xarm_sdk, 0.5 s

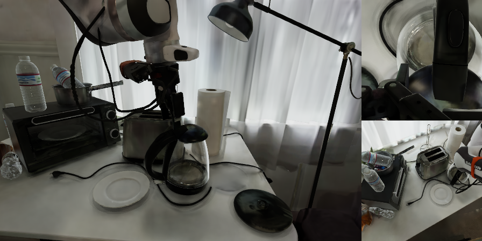R 508 -120 224, 11 -8 -99, 71 70 2, 79. Camera 47 -304 403, 90 30 -33, 32 -95 2
arm.set_servo_cartesian([508.1, -119.6, 223.5, 178.8, 7.6, 134.5])
arm.set_gripper_position(763)

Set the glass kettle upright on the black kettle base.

arm.set_servo_cartesian([514.3, -113.8, 156.3, 178.8, 7.6, 133.1])
arm.set_gripper_position(675)
